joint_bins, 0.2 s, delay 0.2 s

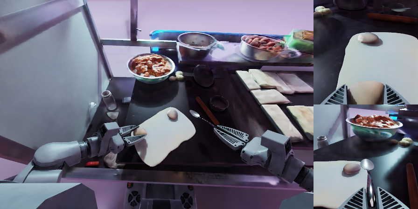R joints -110 3 41 -146 11 -12 62, 301 -241 118, 75 52 -41, 58 -81 2, 15. L joints 101 7 -19 -144 9 22 -62, 318 119 42, 54 -65 -53, -77 -64 0, 53. Base. Head 0 50. Camera 53 23 580, 64 2 -77, 3 -100 0

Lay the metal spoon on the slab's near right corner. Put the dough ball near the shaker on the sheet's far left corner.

117 116 114 156 138 167 110 23 128 128 128 128 128 128 128 105 128 128 128 128 128
